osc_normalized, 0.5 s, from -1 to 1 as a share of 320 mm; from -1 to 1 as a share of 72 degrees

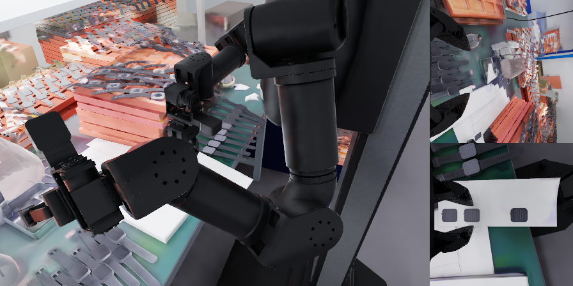R 313 38 23, 0 0 -100, 27 96 0, 45. L 378 434 237, 74 -34 -58, -42 -91 0, 92. Camera -62 728 683, 30 -75 -59, -93 -37 0

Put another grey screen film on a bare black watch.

[0.005, 0.000, -0.007, -0.001, -0.002, 0.000, 0.44, 0.000, 0.000, 0.000, 0.000, 0.000, 0.000, -1.00]
